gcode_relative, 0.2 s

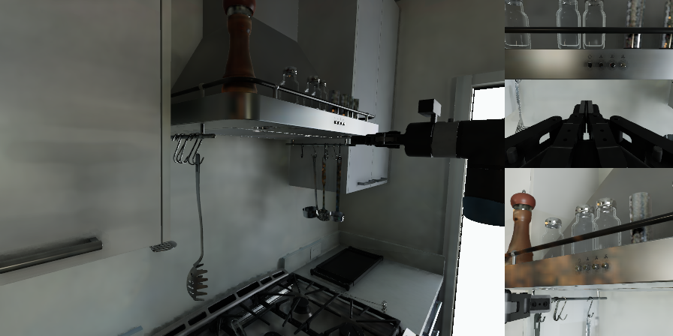R 506 30 727, 100 0 0, 0 -100 0, 1. Camera 259 664 701, 70 -71 -8, -71 -71 2

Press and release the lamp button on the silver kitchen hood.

G91 G1 X16.0 Y-2.2 Z19.8 A0.0 B0.0 C0.0 S0.4
